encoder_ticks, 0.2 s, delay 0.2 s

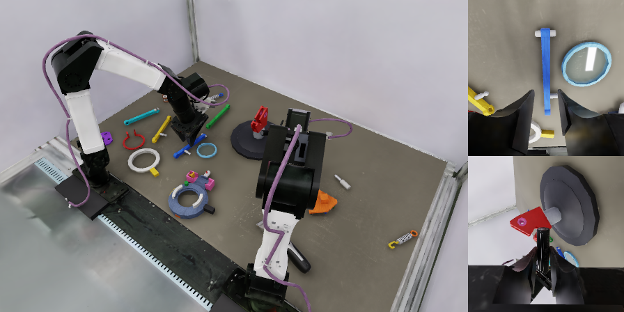R joints 22 98 52 13 -10 87, 407 -66 120, 68 49 -55, -50 -24 -83, 18. L joints -22 96 57 -36 -6 -18, 288 192 38, 28 -1 -96, -5 -100 0, 36. Camera -230 -399 776, 54 42 -73, 60 -80 -1
2302,3167,2640,2199,1929,3042,18,1795,3137,2698,1642,1980,1840,36

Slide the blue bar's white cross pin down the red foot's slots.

2302,3167,2640,2199,1929,3042,0,1804,3154,2674,1703,1993,1846,35
